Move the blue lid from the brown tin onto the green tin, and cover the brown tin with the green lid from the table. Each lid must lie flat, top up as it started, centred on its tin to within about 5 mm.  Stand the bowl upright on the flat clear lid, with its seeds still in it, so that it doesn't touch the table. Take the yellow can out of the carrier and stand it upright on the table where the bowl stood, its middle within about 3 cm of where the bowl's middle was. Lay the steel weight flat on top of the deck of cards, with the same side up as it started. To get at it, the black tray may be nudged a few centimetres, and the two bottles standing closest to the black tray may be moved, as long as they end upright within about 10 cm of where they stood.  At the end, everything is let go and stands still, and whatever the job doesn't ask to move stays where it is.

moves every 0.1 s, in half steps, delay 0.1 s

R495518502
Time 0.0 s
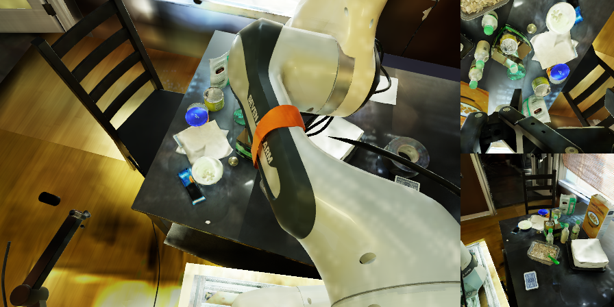C562 R514633352479595524403482486088e530576216

R491538504497500501500
R480576507496500500500
R470608513493500501500
R458644517491500500500
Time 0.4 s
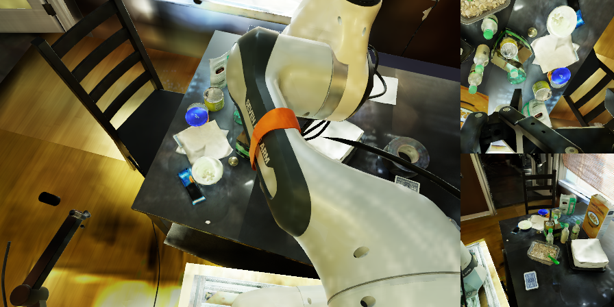C562 R513641352480596522402483486088e530575218

R451668521488502500500
R449680521487502502492
R449686521487504502492
R448684523487504502477
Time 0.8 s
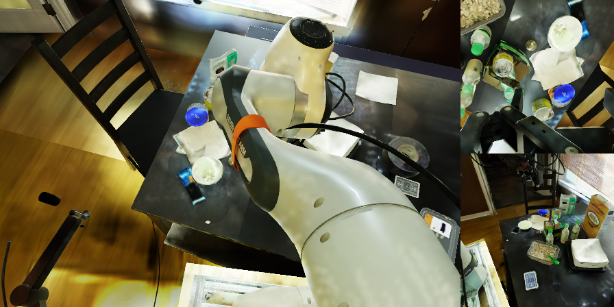C562 R507666354481597515402483487080e529572229

R448684523487504502484
R447684525487504502470
R448686526486504501480
R448686526486504501475
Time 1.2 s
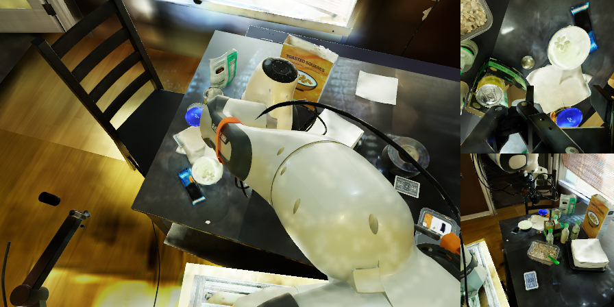C562 R500693355481598509402482489057e526571248

R449686529486504501482
R452672532487502502492
R452656535489500503500
R458630538491500504500
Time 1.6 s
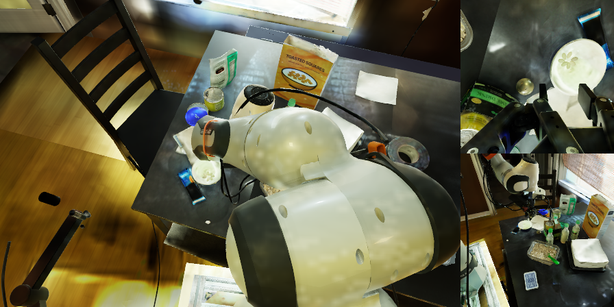C562 R494719356482598502402482492038e522575270

R463610537494500503500
R471578534
R476556530
R483530525
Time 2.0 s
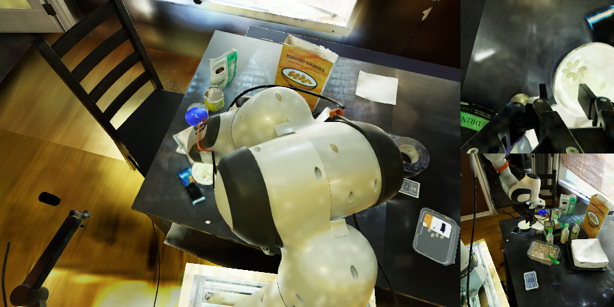C562 R491734358482598498402481493038e519581285

R485512522
R489502519
R490498517
R492498514
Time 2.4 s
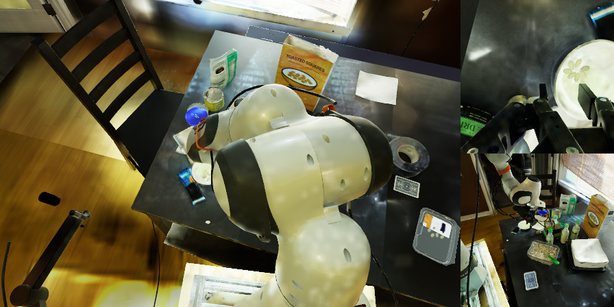C562 R490735359481598498402481493038e519583288

R492500514
R494500510
R495502509
R497502505
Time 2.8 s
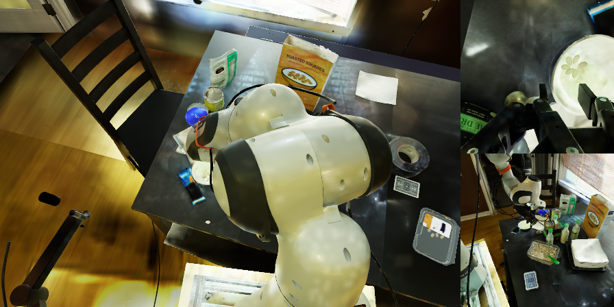C562 R489735360480598499402480493038e519583288

R499502502
hold
hold
hold
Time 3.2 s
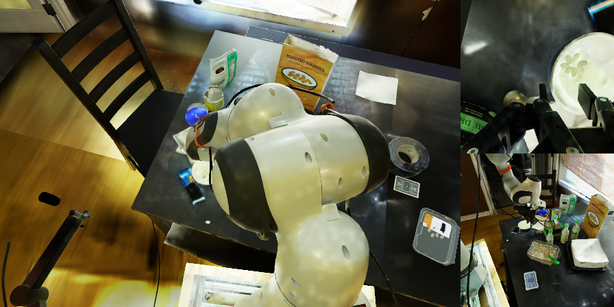C562 R489735360480598499402480493038e518584289

hold
R499512497
R499524497
R499544497
R500560496
R499562497
R500558500
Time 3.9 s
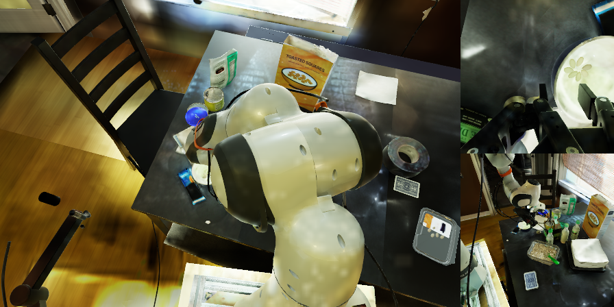C562 R489742359481598499402481493038e517587292

R500540504
R501524507
R502510508
R503502506
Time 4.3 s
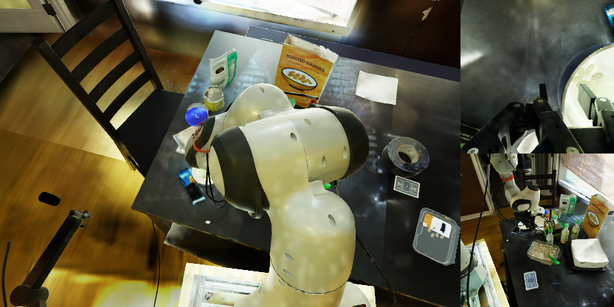C562 R488747359481598499402481493038e517590297

R502498504
R502498504
hold
hold
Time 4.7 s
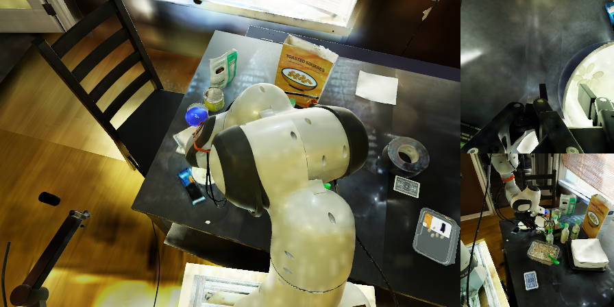C562 R488747360481598499402481493038e517591297

hold
hold
hold
hold
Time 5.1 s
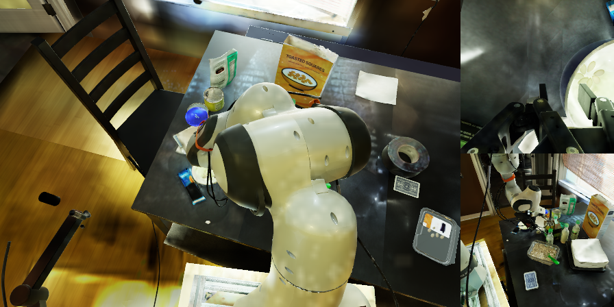C562 R489747360480598499402480493038e518591297

R499500497498500499462
R499500497498500499462
R501500498498500499465
R501500498498500499475
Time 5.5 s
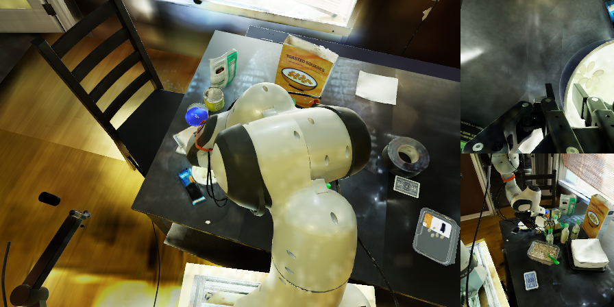C562 R489747360480598499402480493016e518591297

R501500498498500499485
R501500498498500499495
R501500498498500499495
R501500498498500499495
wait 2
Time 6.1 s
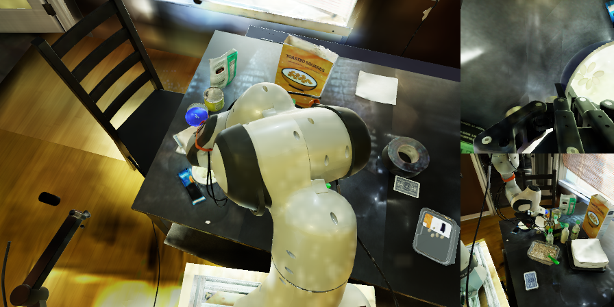C562 R489747360480598499402480493005e518591297

hold
hold
R504482498
R506462497
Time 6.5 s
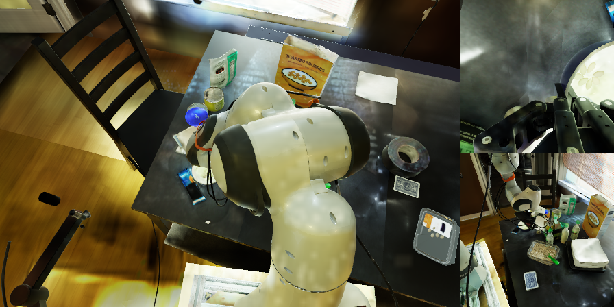C562 R489747360480598498402480493005e518590297

R529428489
R549396482
R590376466
R624366448
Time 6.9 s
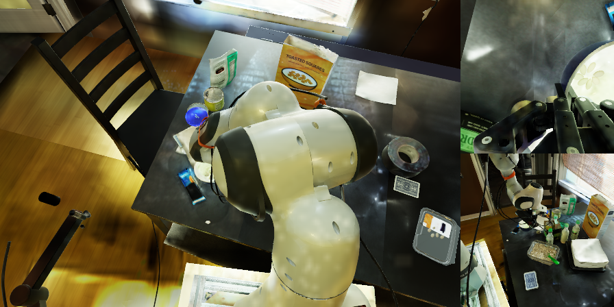C562 R494740361481598497402481494005e520586291

R654378431503502502495
R671394422
R676414416
R674428417
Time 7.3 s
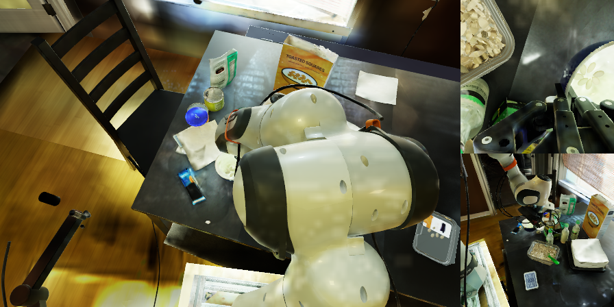C562 R518726354481598497402481496005e527577277

R670442419504496500495
R668448423506496501495
R667456425506496501495
R665460428505496503495
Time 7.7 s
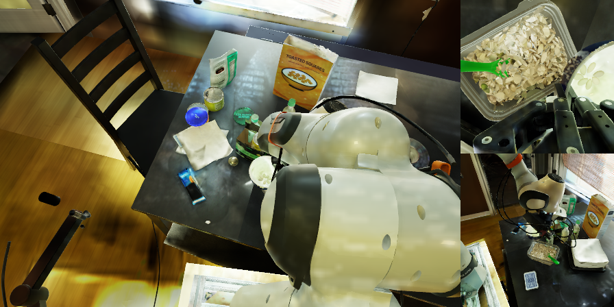C562 R545720344481598497402481497005e533574266

R664466430505496503495
R665470433506496501495
R665474440506496501495
R667478445504496500496
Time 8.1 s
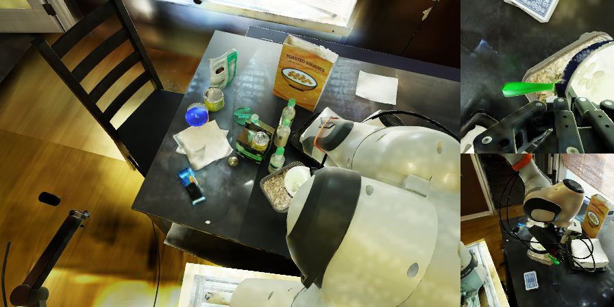C562 R572718333481598497402481498005e538573261

R669484449503496502495
R672494453503494502496
R676506453502494501495
R680518455
